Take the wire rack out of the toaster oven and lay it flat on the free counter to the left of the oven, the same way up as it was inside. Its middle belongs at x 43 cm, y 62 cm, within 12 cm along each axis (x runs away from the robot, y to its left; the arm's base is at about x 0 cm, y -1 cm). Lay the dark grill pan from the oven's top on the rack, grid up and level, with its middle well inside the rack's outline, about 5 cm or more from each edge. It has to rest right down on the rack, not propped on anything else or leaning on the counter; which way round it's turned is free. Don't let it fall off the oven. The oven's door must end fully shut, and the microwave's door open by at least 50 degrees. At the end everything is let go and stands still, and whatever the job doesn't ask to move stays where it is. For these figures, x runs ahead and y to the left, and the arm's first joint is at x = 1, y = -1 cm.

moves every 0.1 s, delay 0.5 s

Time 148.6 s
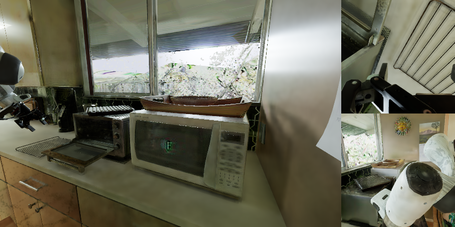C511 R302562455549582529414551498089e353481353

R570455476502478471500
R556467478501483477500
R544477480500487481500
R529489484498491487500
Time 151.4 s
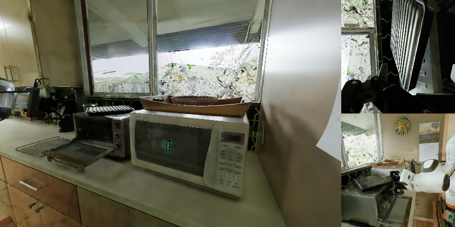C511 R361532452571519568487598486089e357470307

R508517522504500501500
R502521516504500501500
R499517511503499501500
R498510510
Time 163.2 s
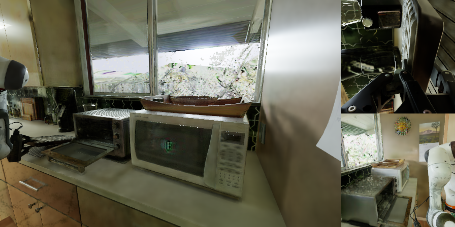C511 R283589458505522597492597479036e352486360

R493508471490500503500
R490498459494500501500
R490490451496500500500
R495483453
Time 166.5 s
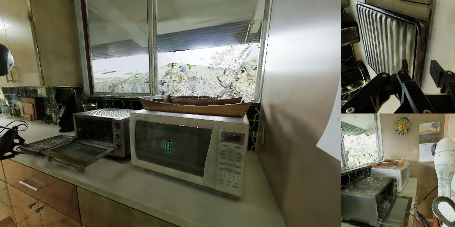C511 R286593441512557581478581446033e355477346

R537498477501517487500
R531499480501514489500
R530501481500513489500
R531503484500513490500
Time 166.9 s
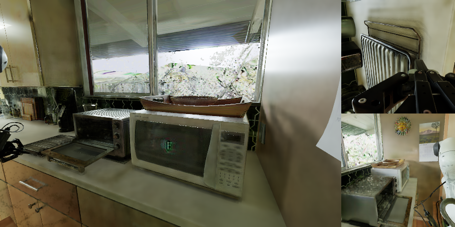C511 R297594434531556577478583449000e353476343

R535506490500512491500
R537508497500510492500
R537509505500507495500
R537509510500504497500
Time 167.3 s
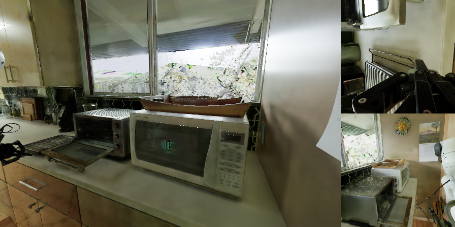C511 R307594428548552570479585452000e352476343

R530501511501502498500
R522493512
R513478510
R506465508502498499500
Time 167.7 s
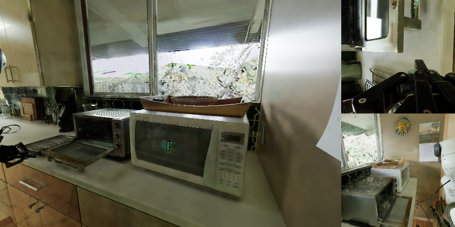C511 R317595425559549564480586453000e352477344

R505447509502498499500
R507432512503499499500
R511423520503499499500
R514419526504499498500
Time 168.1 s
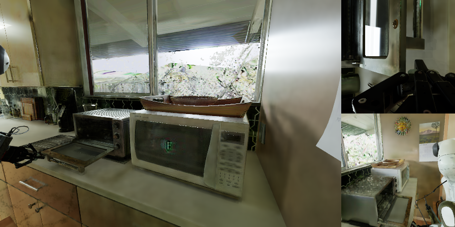C511 R325597426563549561479586452000e353476344

R518423535503499499500
R520428541
R521440545
R520449546
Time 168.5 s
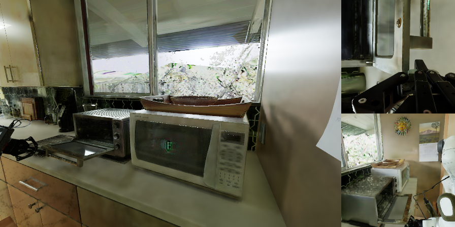C511 R326586429562549561479585452000e354473334

R517463542
R513475536
R509483531
R506489527
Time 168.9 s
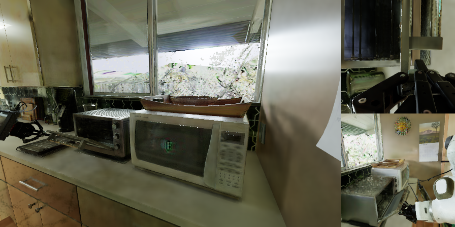C511 R330566438562547563481586453000e355470320

R504492524
R503495523
R503496522
R503497521
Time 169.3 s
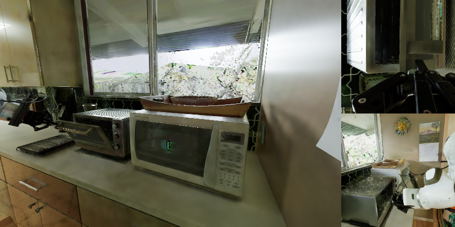C511 R336554448562547562480587454000e356470319

R503497521
R503497521
R502498519
R501499516
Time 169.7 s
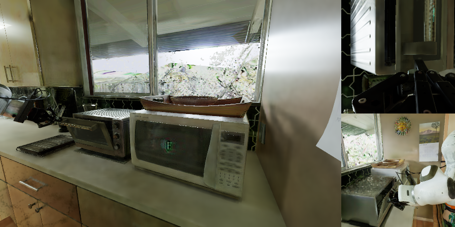C511 R338552451563547562480586454000e357470320

R500500514
R500500513
R500500512
R500500512
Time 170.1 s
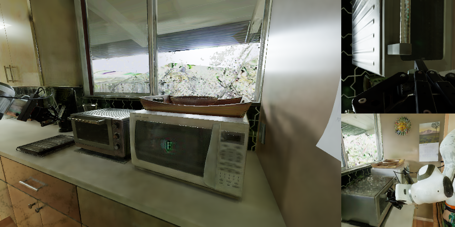C511 R339551454562548562480586454000e357470322

R500500510
R499501507
R498501504
R498500501
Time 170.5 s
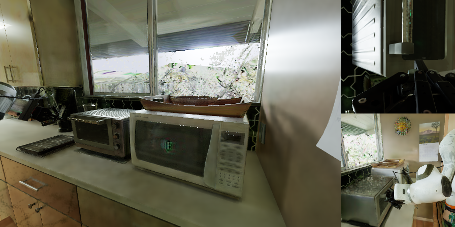C511 R339551455562548562480586454000e357470323

R498499498
R499499497
R500499497
R501499497
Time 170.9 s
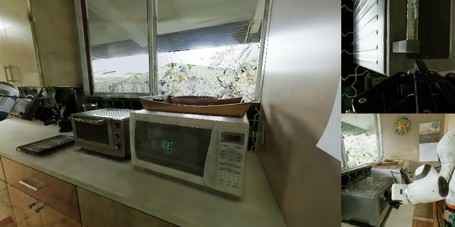C511 R339551458562547562481587454000e357471325

R502499498
R502499498
R502499498
R502499498
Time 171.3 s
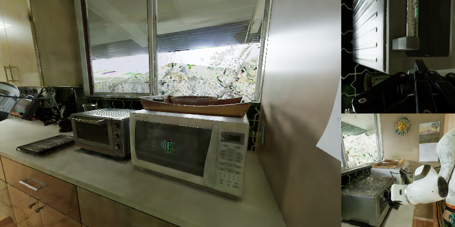C511 R338551458562548563481586453000e358471326

R507493485500501502500
R512488472500501506500
R523481452500504512500
R533475436500505516500
R552475432504510518521
R566479433509515520521
R578488439512519521518
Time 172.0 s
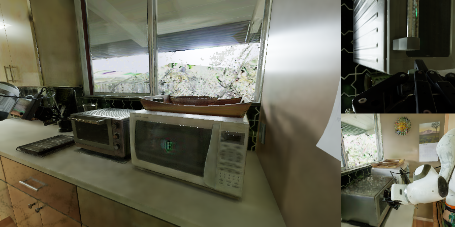C511 R339550458562548562480586454000e358471324

R582497445513522522509
R583501450514524523500
R582503454515526524500
R583502456516527524500
